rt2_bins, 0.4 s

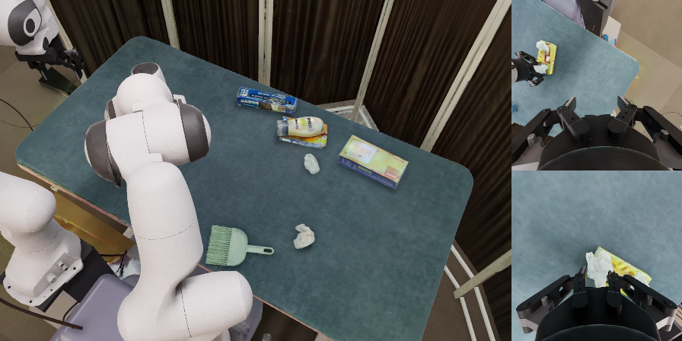R 457 181 46, 0 0 -100, -76 -65 1, 37. L 386 443 282, 0 1 -100, -48 88 1, 84. Camera -131 -466 1179, 47 25 -84, 48 -88 1

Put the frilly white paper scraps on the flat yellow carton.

0 128 128 129 128 128 128 22 128 128 128 128 128 128 1
